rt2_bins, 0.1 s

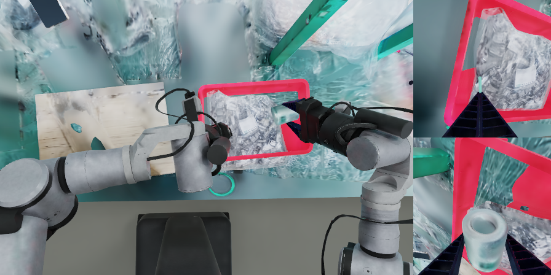R 432 -301 115, 44 28 -85, -80 -32 -52, 55. L 371 -87 101, 27 -24 -93, 29 -90 32, 3. Camera 303 3 849, 8 -10 -99, 0 -100 10

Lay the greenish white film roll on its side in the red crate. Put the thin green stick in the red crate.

0 134 119 127 132 138 119 219 131 119 127 127 127 120 255
